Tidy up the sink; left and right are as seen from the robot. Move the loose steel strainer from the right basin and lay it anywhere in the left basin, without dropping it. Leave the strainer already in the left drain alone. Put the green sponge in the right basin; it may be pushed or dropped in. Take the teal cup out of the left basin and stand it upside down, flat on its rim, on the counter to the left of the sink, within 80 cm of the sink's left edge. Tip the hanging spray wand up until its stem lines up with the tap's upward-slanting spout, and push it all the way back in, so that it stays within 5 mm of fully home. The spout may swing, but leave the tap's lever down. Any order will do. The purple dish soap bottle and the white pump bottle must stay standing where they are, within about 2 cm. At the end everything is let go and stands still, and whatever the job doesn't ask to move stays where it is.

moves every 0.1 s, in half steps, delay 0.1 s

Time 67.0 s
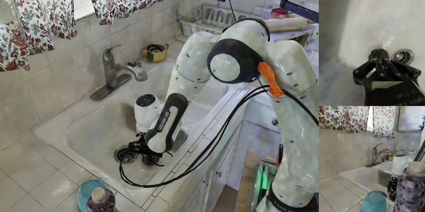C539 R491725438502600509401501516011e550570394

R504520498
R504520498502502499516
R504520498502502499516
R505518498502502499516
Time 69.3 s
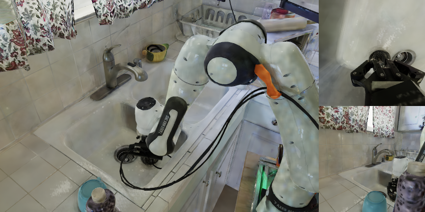C539 R491727438502599510401500517027e549572394

hold
R500474500
R500448500
R506404499499502498508
R516370497500502496508
R526346495500502496506
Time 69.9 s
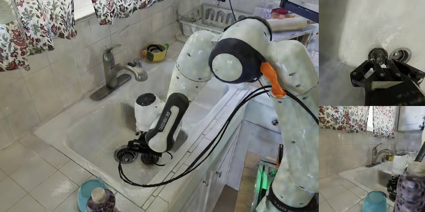C539 R490721439501599511401499517032e553568392

R534336492
R539336489501502497500
R544340490
R548354501500502496500
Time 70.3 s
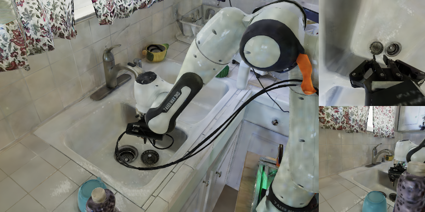C539 R492700439501599512402499519035e564557386

R552366510
R561392534500502496500
R568414555503502497500
R571446572
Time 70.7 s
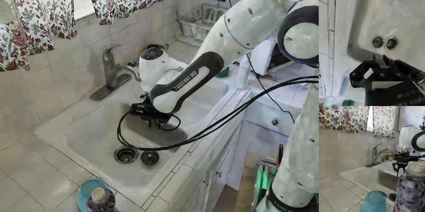C539 R497679441502599513402499522035e580549379

R571468578500500496500
R567482578500500496500
R546492554
R541492554500498496500
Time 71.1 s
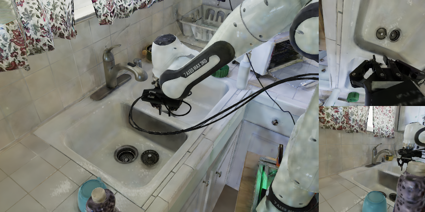C539 R509671453503599515403499525035e587547378

R542490560500498496500
R548488575500500496500
R537488565
R539486570
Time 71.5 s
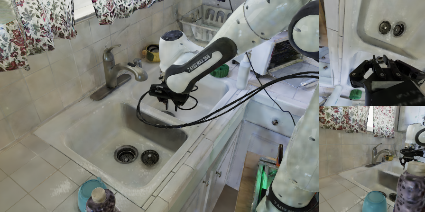C539 R516671461504599516403499526035e588547379

R539488574501498497500
R545490583
R533494571
R533496575500498496500
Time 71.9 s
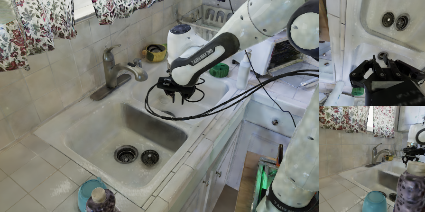C539 R523669470504598517404499527035e589547380

R533500580
R539502588500500496500
R529504575
R529504577
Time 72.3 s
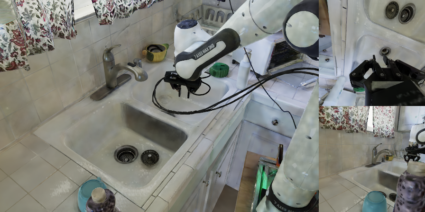C539 R530668479505598518404500528035e589548383

R531504580
R538504591500498500500
R527506576
R528506579
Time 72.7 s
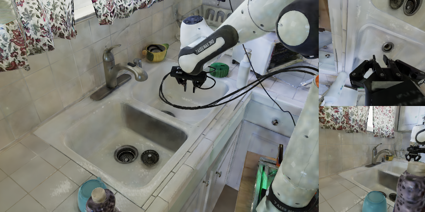C539 R537667488506598519404501529035e588549386

R528508584
R535506594498498501500
R526508580
R528508584500500500500
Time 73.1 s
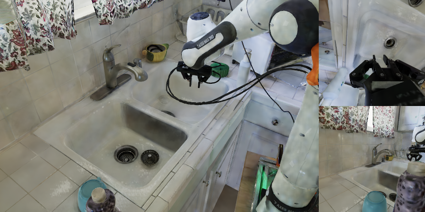C539 R543667498506598519404500529035e586550389

R529508586
R535508594
R526508578
R530510583
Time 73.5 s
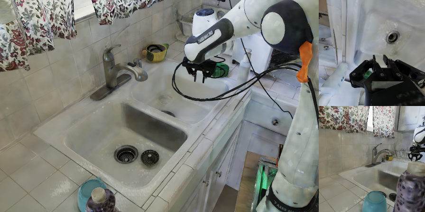C539 R550667507507598520405500531035e585552394

R531510585499498498500
R537508595
R527508577
R530510579
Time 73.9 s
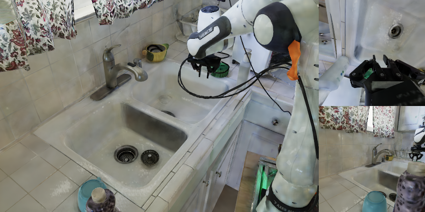C539 R556666517507597522405500531035e583555399

R534510581496498500500
R539510590
R529510575
R530512579496498500500
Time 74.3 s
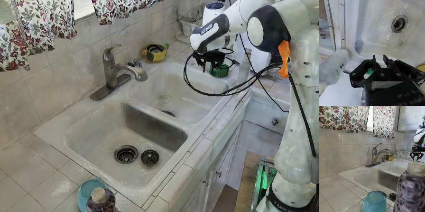C539 R563666527508597522405500532035e582558404

R530512583
R536512591496498502500
R527512576
R527514577
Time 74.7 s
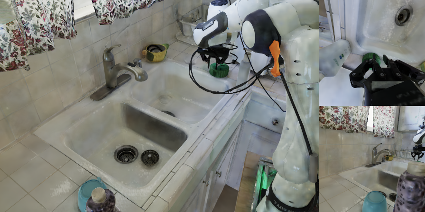C539 R569666535508597522406501533035e581562409

R527514582496498502500
R531514591
R522514575
R524516579
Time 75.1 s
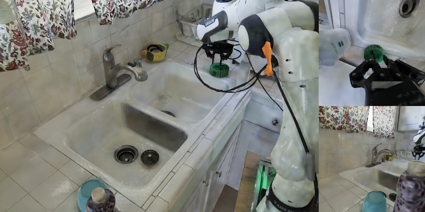C539 R577665546510597523406501535035e581567417

R524518579497496503500
R523516582497496503500
R522518575497496503500
R517518569497496503500
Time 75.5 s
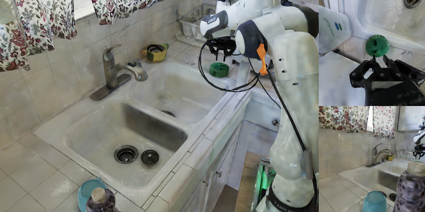C539 R583665555511597524406502535035e582573423

R509518560495494504500
R503518551496494506500
R498518545496494506500
R497516538496494506500
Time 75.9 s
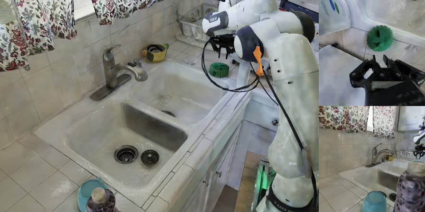C539 R587665561511597524407502536035e584578428

R497516534496494506500
R497516532496494506500
R496518530496494506500
R495518528496494506500
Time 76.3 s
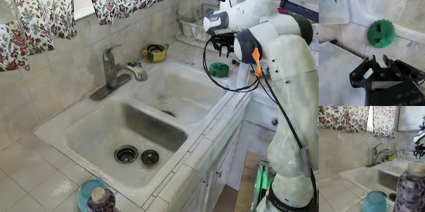C539 R589665564511596524407502536035e585581430

R493518523496494506500
R488518518496494506500
R486518513496494506500
R485518511496494506500
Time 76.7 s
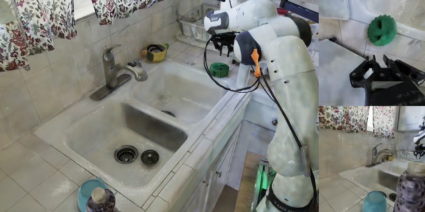C539 R590665567511596524407502536035e585584432

R484518509496494506500
R487516510496494506500
R490514511497496503500
R494506511
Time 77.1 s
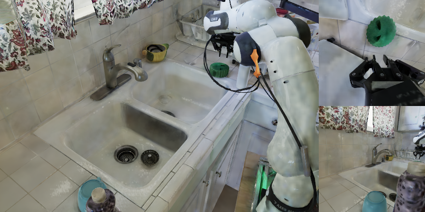C539 R589667567510597523406501535035e585585433

R495502509
R497496503
R498496501
R499496498
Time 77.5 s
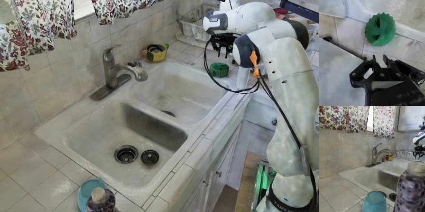C539 R588668568509597523406501534035e586587434

R501498497
R500500496
R500500496
R500500496
R500500496
R500500496
R500500496
R500500496
R500500496
R500500496
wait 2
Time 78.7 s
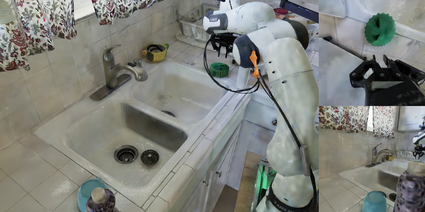C539 R588668568509597522406501534035e586587434

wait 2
R499496498
R499510498
R500526500
R498554501
R497576503
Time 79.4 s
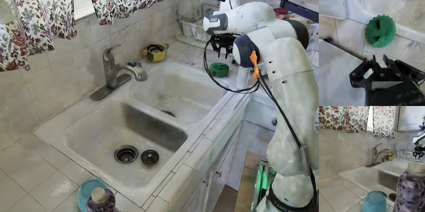C539 R588668567509597522406501534035e586587434

R482572493
R471566478
R457544462
R446520447
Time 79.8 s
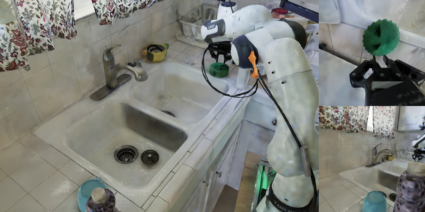C539 R585679564509597521406501533035e584587433

R443500435
R446490427
R449488420
R456488419
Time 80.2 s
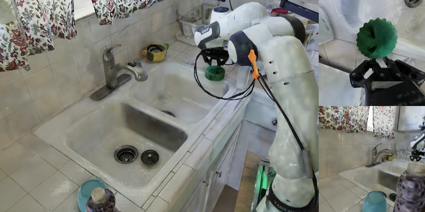C539 R575681556507597521406500533035e579581428

R459476422503502497540
R463464425504502498540
R474464441504502498540
R473442438504502498540
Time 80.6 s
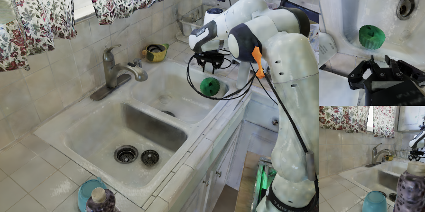C539 R566678544507598521406500533052e576572420

R470424432505502496531
R465414430505500496522
R462412427503500497513
R479438446
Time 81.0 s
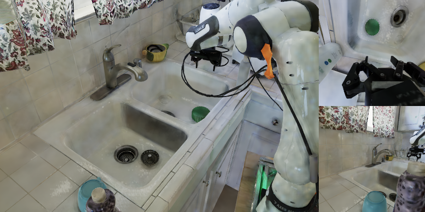C539 R559668535507597522406500533086e577564411

R499464468
R515486489
R521496502
R517498508502504495500
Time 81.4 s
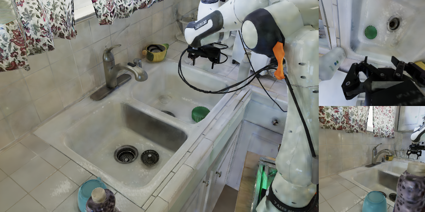C539 R556662528506597522405499533088e579559405

R511496510
R507496510
R502496510
R500496509
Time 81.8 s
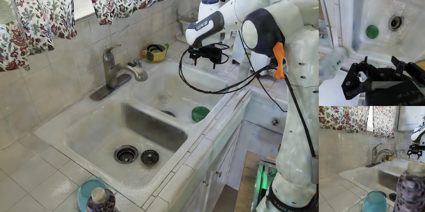C539 R558662528508597522406500534088e579559405

R500496509
R499498507
R499500507
R498502505
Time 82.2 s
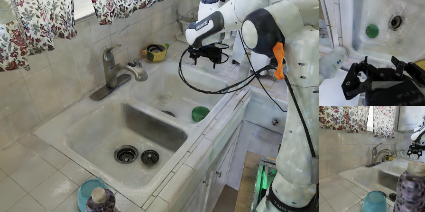C539 R558662529508597522406500534088e579559404

R500502504
R500504504
R499504503
R499504503
hold
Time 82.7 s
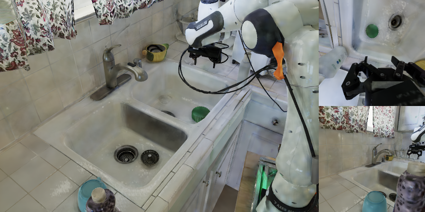C539 R558662529509597523406500534088e579559405

hold
hold
hold
hold
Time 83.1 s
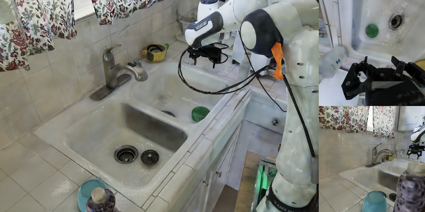C539 R558662530509597523406501534088e578559405

hold
hold
hold
hold
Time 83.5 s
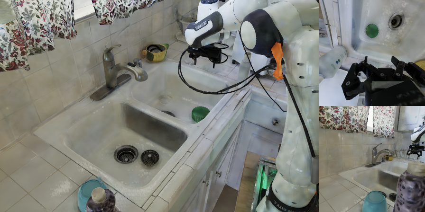C539 R558662530509597523406501534088e578559405

hold
hold
hold
hold
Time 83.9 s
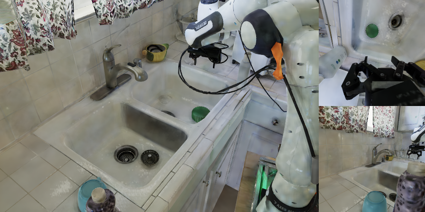C539 R558662530509597523406501534088e578559405

hold
hold
hold
hold
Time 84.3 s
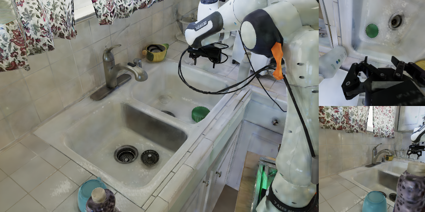C539 R558662530509597523406501534088e578559405

done
